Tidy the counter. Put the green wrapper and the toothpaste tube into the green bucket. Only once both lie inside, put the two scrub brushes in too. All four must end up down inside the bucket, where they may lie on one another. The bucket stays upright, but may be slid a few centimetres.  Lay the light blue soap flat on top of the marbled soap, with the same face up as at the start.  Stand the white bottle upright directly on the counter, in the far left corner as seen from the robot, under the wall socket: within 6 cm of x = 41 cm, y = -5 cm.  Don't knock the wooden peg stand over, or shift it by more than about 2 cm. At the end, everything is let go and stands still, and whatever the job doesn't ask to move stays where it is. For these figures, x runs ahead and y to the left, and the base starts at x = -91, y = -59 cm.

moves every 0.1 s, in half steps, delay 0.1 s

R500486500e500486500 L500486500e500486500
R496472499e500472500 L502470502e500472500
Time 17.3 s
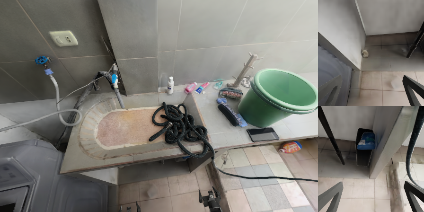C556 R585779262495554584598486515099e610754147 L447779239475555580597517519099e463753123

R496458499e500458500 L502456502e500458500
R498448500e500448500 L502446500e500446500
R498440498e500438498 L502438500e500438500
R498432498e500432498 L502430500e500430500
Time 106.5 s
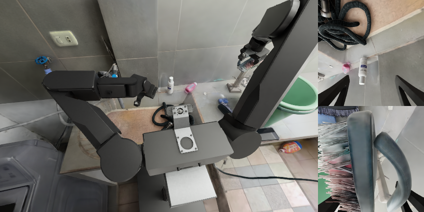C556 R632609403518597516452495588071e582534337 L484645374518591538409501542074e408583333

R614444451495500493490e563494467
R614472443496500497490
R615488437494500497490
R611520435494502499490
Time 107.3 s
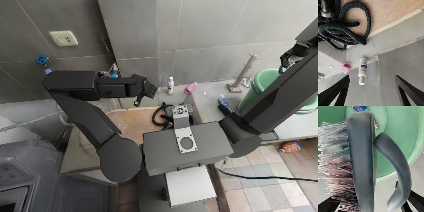C556 R673613382529595510451506587071e605538330 L484645374518591538409501542074e408583333

R507650481495500505490
R496654487493500507490
R490658488492500509490
R490650490492500509490
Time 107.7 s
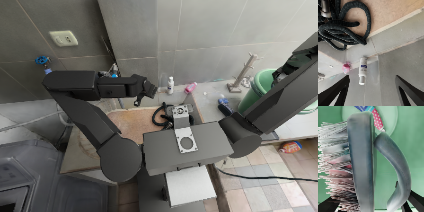C556 R676639380530595510451507587071e616546333 L484645374518591538409501542074e408583333

R490644490494500511490
R491632492494500511490
R492620490494500511490
R497602493494500509490
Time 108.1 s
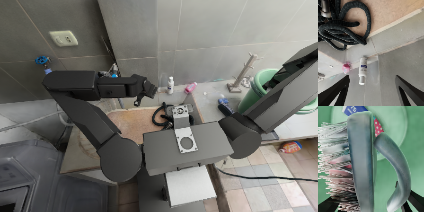C556 R675663378525597506450507586071e625559340 L484645374518591538409501542074e408583333

R504586499497502506490
R508570501499502504490
R504562499
R506548499499502504490
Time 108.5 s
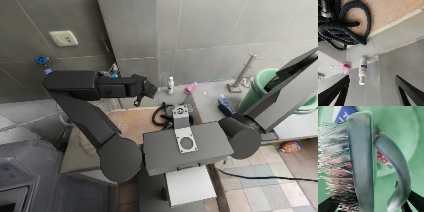C556 R675677378522597505450507586071e630568344 L484645374518591538409501542074e408583333

R504540499
R506524499
R504514499
R504508499
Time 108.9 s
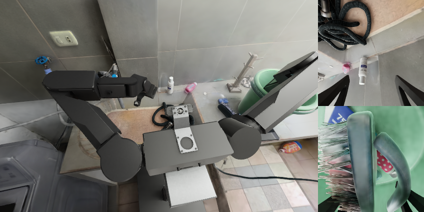C556 R675681378521598504450507586071e631572345 L484645374518591538409501542074e408583333

R504508499
R504508499
R504508499
R504506499
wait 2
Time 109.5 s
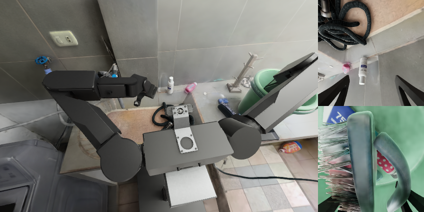C556 R676682378521598504450507586071e632573345 L484645374518591538409501542074e408583333

hold
hold
hold
R498500500500500500520
R500500500500500500520
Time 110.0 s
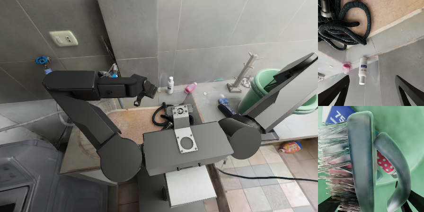C556 R676682378521598504450507586072e632573345 L484645374518591538409501542074e408583333

R498500500500500502518
hold
hold
hold
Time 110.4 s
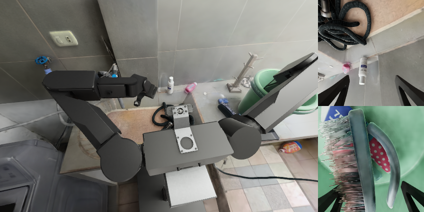C556 R676682378521598505450507586090e632572345 L484645374518591538409501542074e408583333

hold
R498474500500500498500
R498448502
R493410505503496496500
R485384514503492494500
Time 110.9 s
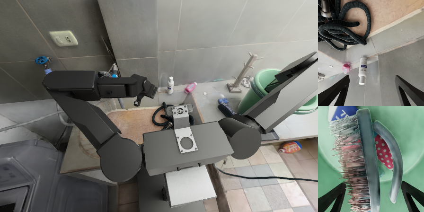C556 R677676378522598505451507587090e630567343 L484645374518591538409501542074e408583333

R482366511500486498500
R481362505500482500500
R480362500497474504500
R474364497495466507500
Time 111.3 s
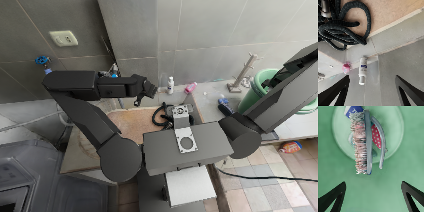C556 R673650380519598506439507579090e622553336 L484645374518591538409501542074e408583333

R476386496492464509500
R480404496490462508500
R484422497488462508500
R486426500489462506500
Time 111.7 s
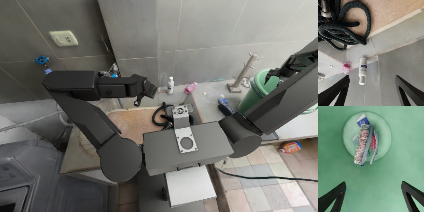C556 R666634378507600500418506557090e617545330 L484645374518591538409501542074e408583333

R479428502489462504500
R473432505489462502500
R459436511489458502500
R451438512492458501500
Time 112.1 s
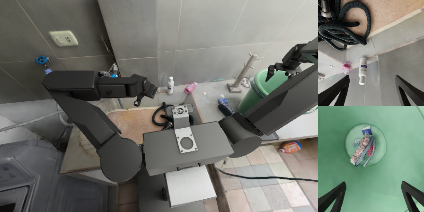C556 R660625378503599490405506531090e615542328 L484645374518591538409501542074e408583333

R441444512492458499500
R431448510492456499500
R413462511492454497495
R401474507492454497495e438464495
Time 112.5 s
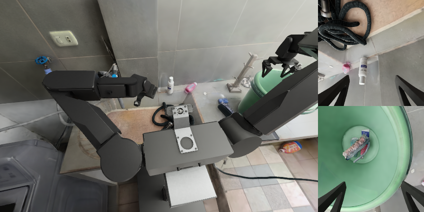C556 R649617381508599485400508502088e608538327 L484645374518591538409501542074e408583333

R384494504492452497493e426466503
R380510503491454494500
R377552492486464498500
R384580488487472496500
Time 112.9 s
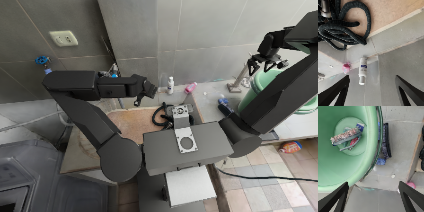C556 R627618384514598487404510473082e597534329 L484645374518591538409501542074e408583333

R403604475487482496500
R414612470488490498500
R444622462488492498500
R461626458488492498500
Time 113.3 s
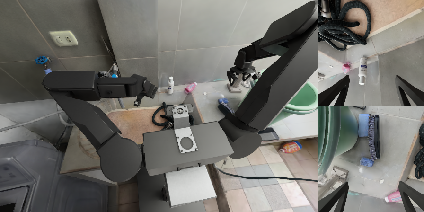C556 R612639383516598487407511466082e589537338 L484645374518591538409501542074e408583333

R488616453488492498500
R506606452490490498500
R520588457492492501500
R524578458491492503500
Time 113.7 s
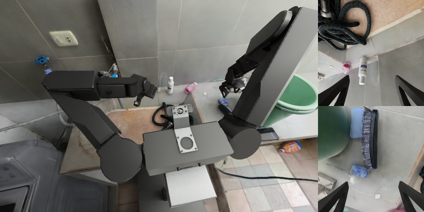C556 R613660378519597485409512460082e589545350 L484645374518591538409501542074e408583333

R524558466494494501500
R524546468494496499500
R515524474
R504508478
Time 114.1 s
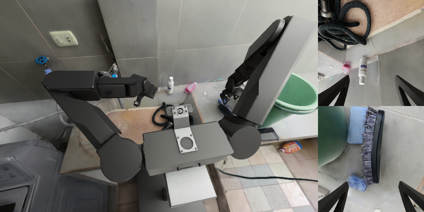C556 R617669375519597484410511457082e594551355 L484645374518591538409501542074e408583333

R501500486
R500498488
R500498488
R500498490
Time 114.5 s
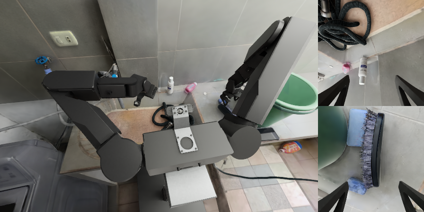C556 R617670374520597483410510457082e594552355 L484645374518591538409501542074e408583333

R499496496
hold
hold
hold
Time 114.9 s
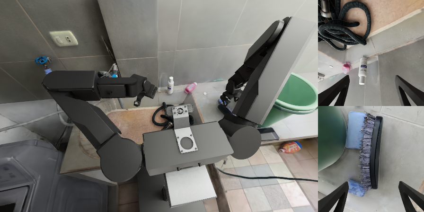C556 R617670373520596482411510457082e595553356 L484645374518591538409501542074e408583333

hold
R507522495498502502500
R514548488495502503500
R522568482493504503500
R523574484495504503500
R517562497
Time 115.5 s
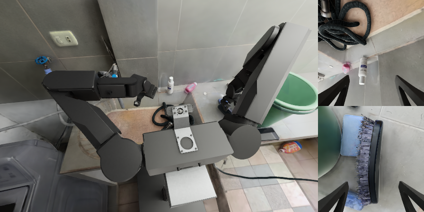C556 R620680368518596479410507457082e598559360 L484645374518591538409501542074e408583333

R514554502500502502500
R509546504
R511542506
R507532507
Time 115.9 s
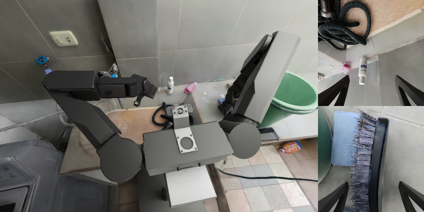C556 R622689367517596478409506458082e601567365 L484645374518591538409501542074e408583333

R507526507
R504516511
R504508511
R504504511502500500460
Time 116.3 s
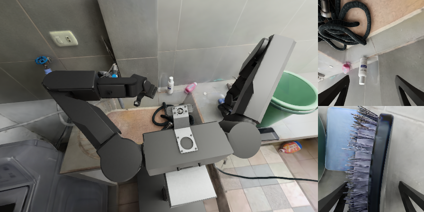C556 R622692366517596477409506458082e602570366 L484645374518591538409501542074e408583333

R504504511502500500460
R504504511502502500460
R504504511502502500460
R503504509502502500460
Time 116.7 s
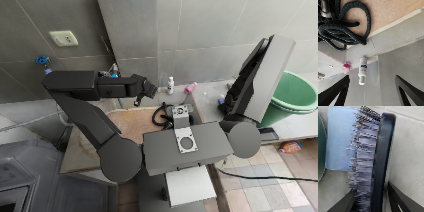C556 R622692367516596477409505458044e602570366 L484645374518591538409501542074e408583333

R503502509502500500460
R503502509502500500460
R503504509
R503502509
R503502509
R503502509
R503502509
R503504507
R503502507
R503502507
R501480506
R497458506
R486422499
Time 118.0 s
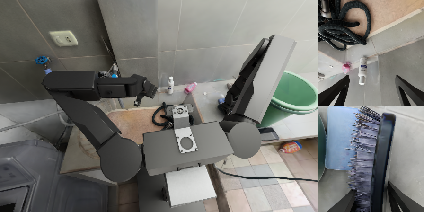C556 R622690368516596478409505458044e601567364 L484645374518591538409501542074e408583333

R476398488
R458378474500500500490
R449370466
R454364463500502500490
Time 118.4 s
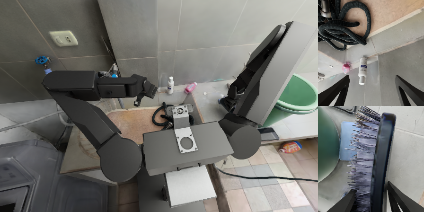C556 R617669365516596479409506459044e597550352 L484645374518591538409501542074e408583333

R464362463
R489362472500504498490
R506360479502506498490
R528364491505508497490
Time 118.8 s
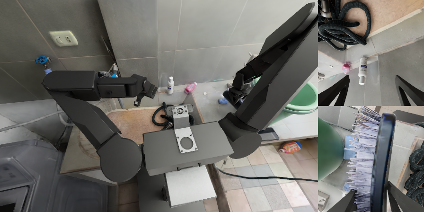C556 R612643357515596474409503460044e590533332 L484645374518591538409501542074e408583333

R546362506509510496490
R571368521509512496490
R587376524509512496490
R614408535511516494490e554506471
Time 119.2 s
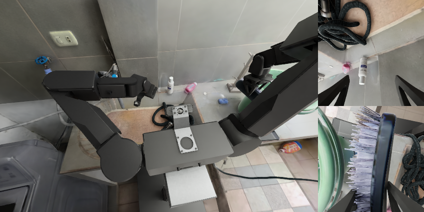C556 R623619357515595472407505464043e592528317 L484645374518591538409501542074e408583333

R629436541511518496490e571520499
R637476543508518499490
R640496545507520497490
R638520545503518496490
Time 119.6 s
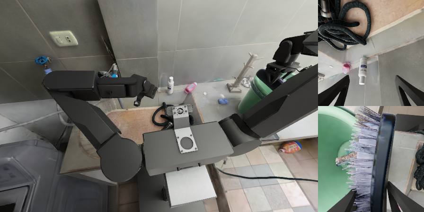C556 R647613364514596474404507474043e605534319 L484645374518591538409501542074e408583333

R637536543502518498490e571570580
R606566531504514499490e554566571
R582590521505512493490
R538612505
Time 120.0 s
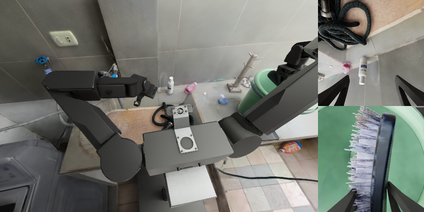C556 R668626370512596476402508483043e617546332 L484645374518591538409501542074e408583333

R516622499
R496616497
R489612496495498505490
R489598494495498505490
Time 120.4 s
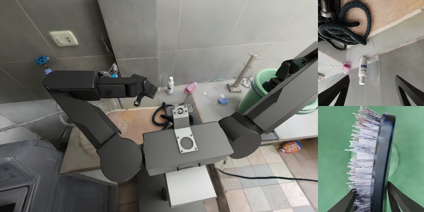C556 R671649371513596476402509484043e624556339 L484645374518591538409501542074e408583333

R491588496
R491572496
R490560498496498501490
R491546496
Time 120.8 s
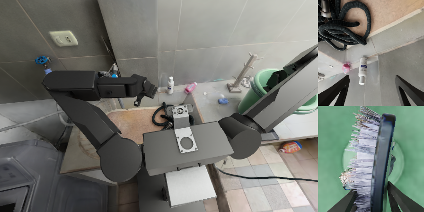C556 R671664371513596475402509484043e627564343 L484645374518591538409501542074e408583333

R490536498
R492520497
R494508497
R494502497
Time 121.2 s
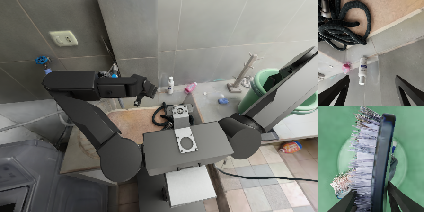C556 R671669371512596474402508484043e628567345 L484645374518591538409501542074e408583333

R494500499
R494500499
R494500499
R494500499
R496500499
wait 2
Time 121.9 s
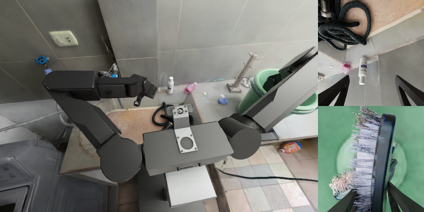C556 R670669371512596474402508483043e628568345 L484645374518591538409501542074e408583333

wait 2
R500504500
R500510500
R500512500
R500514498
R502516498
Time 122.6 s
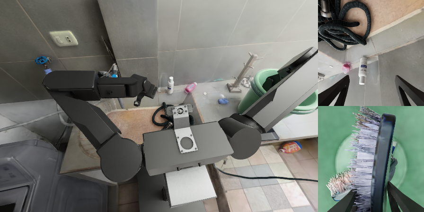C556 R670671371512596474402508483043e628569346 L484645374518591538409501542074e408583333

R500516498
R502516498
R500500500
R500500500500500500490
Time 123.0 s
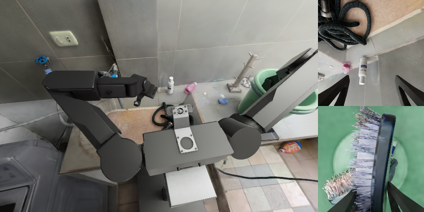C556 R670672371512596474402508482043e628570347 L484645374518591538409501542074e408583333

hold
hold
R500500500500500500521
R500500500500500500521
R500500500500500500520
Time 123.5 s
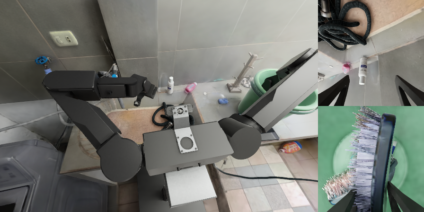C556 R670672371512596474402508482059e628570347 L484645374518591538409501542074e408583333

hold
hold
hold
hold
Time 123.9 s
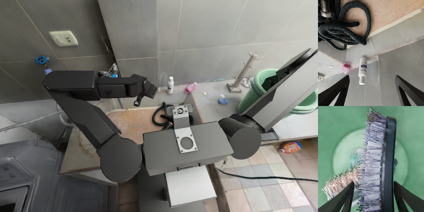C556 R670672371512596474402508482063e628570347 L484645374518591538409501542074e408583333

hold
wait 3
R500474500
R500452500
R502416500504502499500
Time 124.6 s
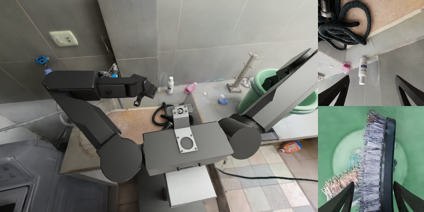C556 R670671370512595472402507482063e627567345 L484645374518591538409501542074e408583333

R498388510508502499500
R493368507506500499500
R489364502
R482362499506500499500
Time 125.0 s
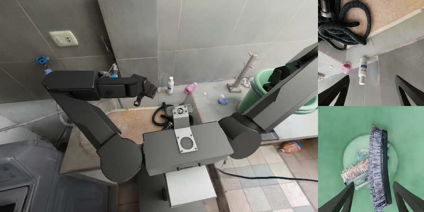C556 R668648370512596474402507482063e622555339 L484645374518591538409501542074e408583333

R476362500506500499500
R450374497
R432388496504498499500
R401416486506496499500
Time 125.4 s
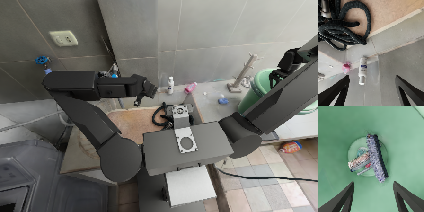C556 R659624370512596475402508482063e611542330 L484645374518591538409501542074e408583333

R385436482509496497500
R367464472510496500510
R363482469512496500510
R364516467510496502511
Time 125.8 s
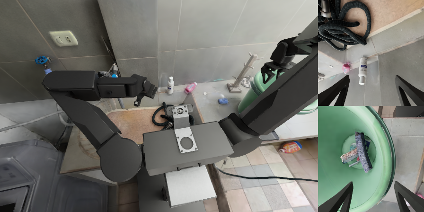C556 R637616367516597484403513481072e593530323 L484645374518591538409501542074e408583333

R369542471510496500506
R389580472504496501505
R409602476500496502500e485504526
R435624478497498504500e518522556
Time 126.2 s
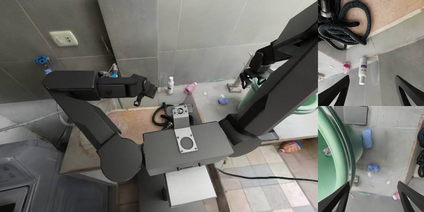C556 R618627366521598493404520482078e581528323 L484645374518591538409501542074e408583333

R441634479501496508500
R473634467507498507500
R492630456515496509500e569552571
R521614439524494512500
